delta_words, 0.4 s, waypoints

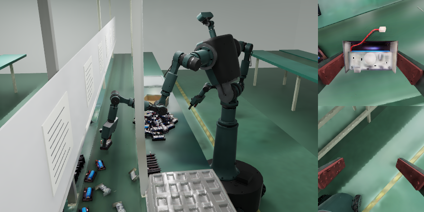R 316 922 2491, -42 86 30, 63 5 77, 86. L -313 779 1500, -25 97 5, 19 -1 98, 70. Base. Camera 822, 0 34 94, 100 0 0

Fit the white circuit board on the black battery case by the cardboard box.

R right 0 L right 20 up 38 away 16 tipaway 0 close 41 B500500500
